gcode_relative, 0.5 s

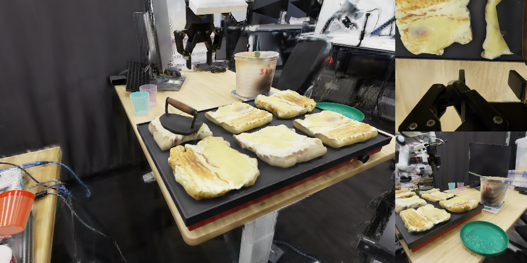R 706 82 236, 10 -6 -99, 26 96 -3, 62. Camera 205 528 382, 66 -57 -48, -66 -75 -2

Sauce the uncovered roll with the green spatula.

G91 G1 X9.5 Y-133.1 Z33.4 A-0.8 B-3.8 C-17.5 S61.8
